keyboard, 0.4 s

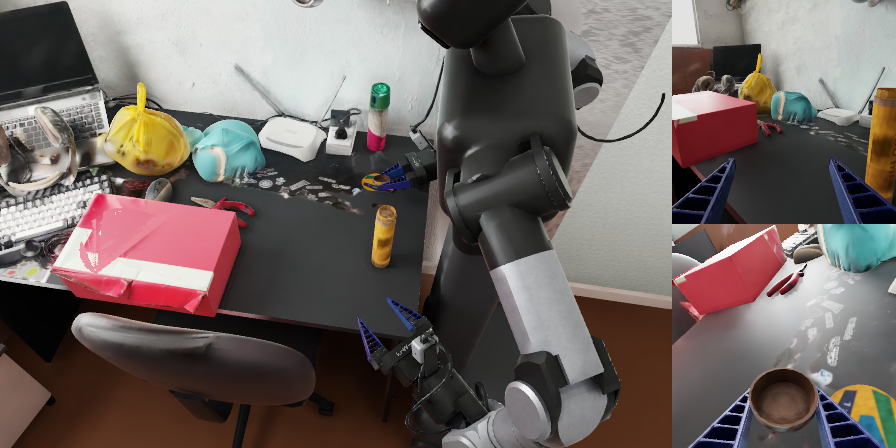R 113 1039 928, -96 17 -21, -14 35 92, 44. L 76 932 500, -59 -18 79, 80 1 60, 70. Camera 1092, 0 79 61, 100 0 0

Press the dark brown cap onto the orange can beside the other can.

R> a7 r15 s19 k17 l1 x44
